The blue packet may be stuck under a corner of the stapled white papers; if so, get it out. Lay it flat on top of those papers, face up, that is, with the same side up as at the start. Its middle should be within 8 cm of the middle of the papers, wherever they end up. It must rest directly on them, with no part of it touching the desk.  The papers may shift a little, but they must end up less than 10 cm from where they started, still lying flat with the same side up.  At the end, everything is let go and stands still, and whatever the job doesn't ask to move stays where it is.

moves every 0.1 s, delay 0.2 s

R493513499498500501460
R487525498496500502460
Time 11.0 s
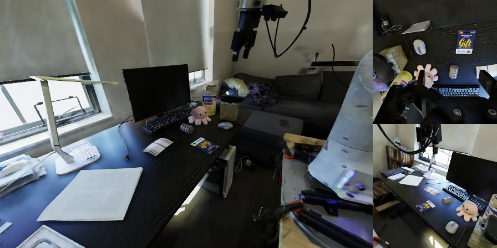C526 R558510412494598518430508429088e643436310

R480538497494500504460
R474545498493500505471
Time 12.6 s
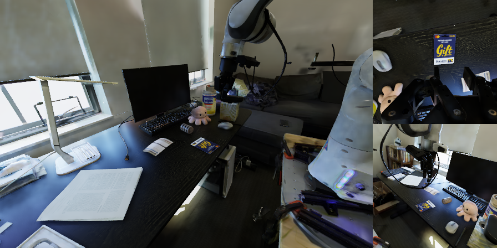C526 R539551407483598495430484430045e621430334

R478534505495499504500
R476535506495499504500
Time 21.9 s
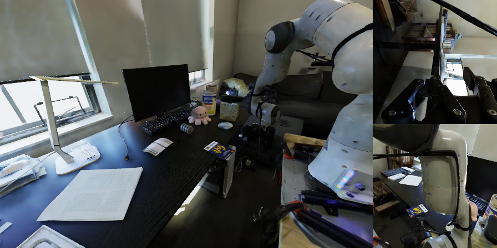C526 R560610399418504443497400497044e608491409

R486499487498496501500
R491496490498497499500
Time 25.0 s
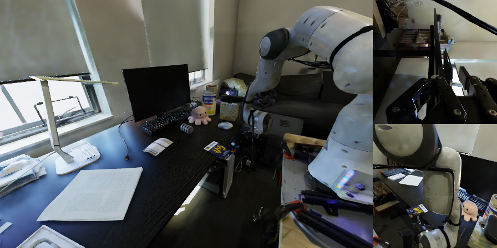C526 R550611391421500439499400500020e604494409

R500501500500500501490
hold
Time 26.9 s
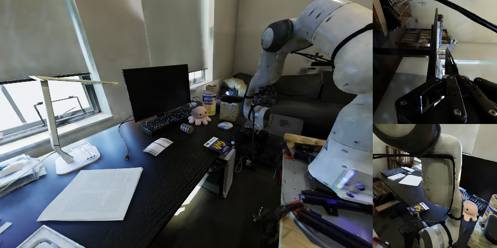C526 R550603392422509439495400492002e603480404

R469426477521503476498
R478446478515503482498
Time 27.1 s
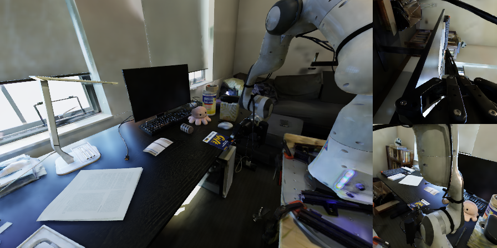C526 R547594393424522439486402482002e601466395

R489464481510504488498
R499483487505505493498
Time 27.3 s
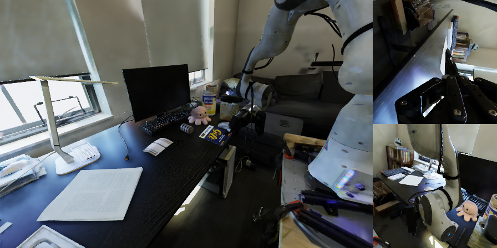C526 R541584390427534441478406473002e600453383

R504496494502507495498
R503502497500506496498
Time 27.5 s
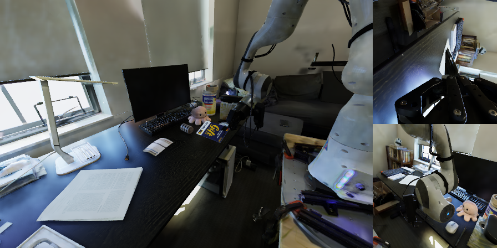C526 R540580388429539441475408469002e600447376

R501502499500506497498
R500499500500504498498
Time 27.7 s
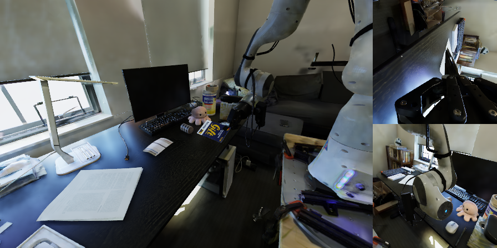C526 R541580387428540443474409469002e600445375

R499496501500503498498
R499495501
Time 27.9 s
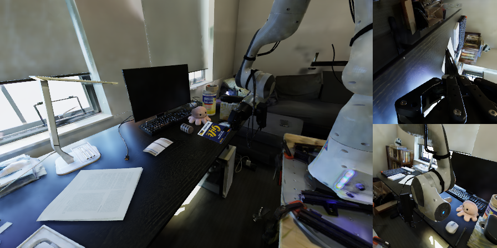C526 R541581387427540445472409471002e600445375

R498495501
R498497500
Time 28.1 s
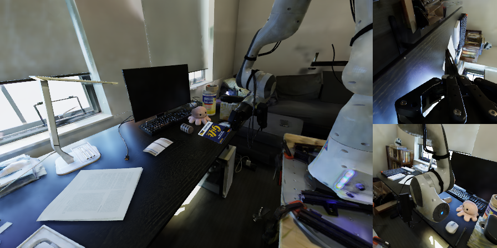C526 R542581387427541446471409471002e601445374

hold
hold
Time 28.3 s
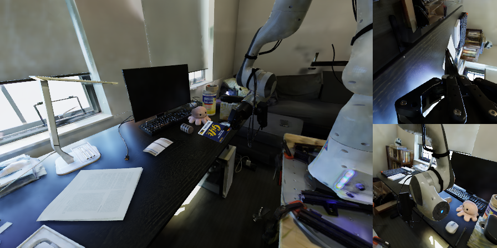C526 R541580387427541446470409471002e601444373

R500502499
R501502500
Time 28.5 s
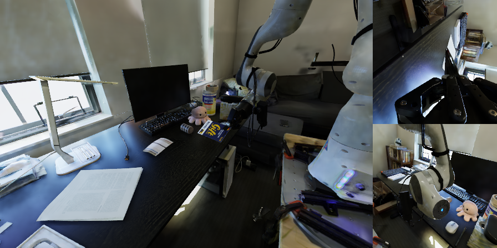C526 R541580387427542446470409470002e601444372

R501502500
R500502501
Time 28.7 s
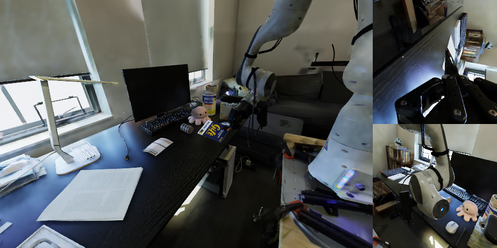C526 R541580387427542446470409471002e601444372

R500502500
hold
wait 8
